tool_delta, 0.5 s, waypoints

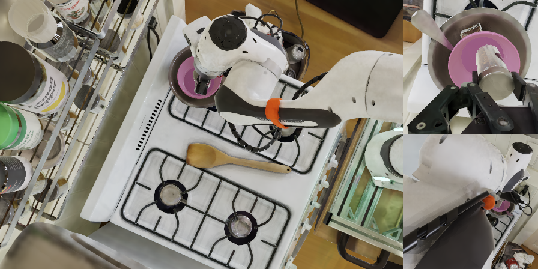R 10 1181 219, -14 99 -5, -23 -8 -97, 46. Camera 1360, 1 100 6, 100 -1 0

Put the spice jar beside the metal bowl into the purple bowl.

R492494514501498500461
